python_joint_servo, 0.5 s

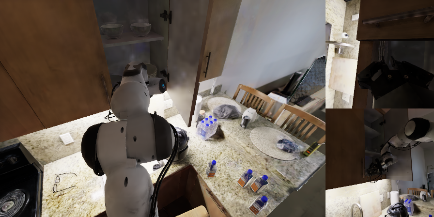R joints -9 15 -7 -99 88 135 -11, 781 -86 710, 80 49 -35, 31 15 94, 27. Camera -94 -19 1199, 73 -29 -62, -36 -93 1
arm.servo_j([-0.161, 0.262, -0.119, -1.728, 1.527, 2.354, -0.186])
arm.gripper.move(0.027)

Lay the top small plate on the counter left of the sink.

arm.servo_j([-0.148, 0.250, -0.120, -1.753, 1.537, 2.396, -0.221])
arm.gripper.move(0.028)
